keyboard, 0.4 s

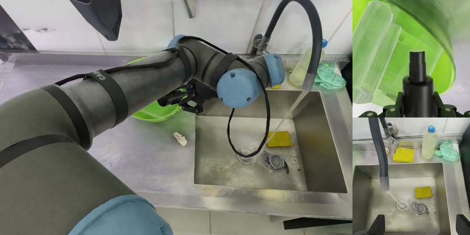R 385 337 252, 2 87 49, 100 3 -8, 88. L -32 585 399, -77 61 18, 22 53 -82, 37. Camera 1017, -3 87 48, 100 4 0

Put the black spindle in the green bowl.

L> a4 f11 w1 x31
